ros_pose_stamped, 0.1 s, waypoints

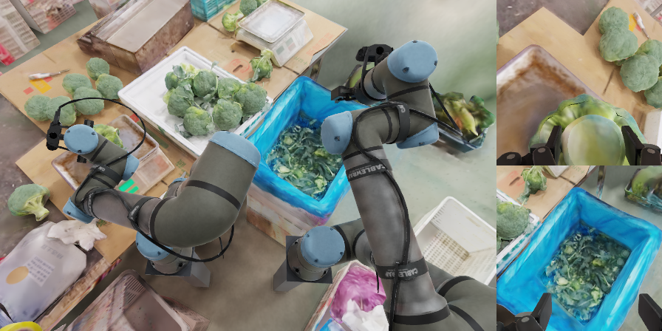R 377 -314 435, 50 0 -87, 1 -100 1, 87. L 321 558 232, 46 50 -74, 88 -13 46, 62. Camera -195 -26 1051, 48 1 -88, 4 -100 1
right_pose: {position: {x: 0.3773, y: -0.3143, z: 0.4346}, orientation: {x: 0.966, y: 0.004, z: 0.257, w: 0.003}}
right_gripper: {position: 0.0875}
left_pose: {position: {x: 0.3208, y: 0.5583, z: 0.2320}, orientation: {x: -0.658, y: -0.660, z: -0.362, w: 0.015}}
left_gripper: {position: 0.0617}

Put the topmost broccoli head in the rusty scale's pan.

left_pose: {position: {x: 0.3207, y: 0.5579, z: 0.2265}, orientation: {x: -0.657, y: -0.662, z: -0.360, w: 0.015}}
left_gripper: {position: 0.0248}
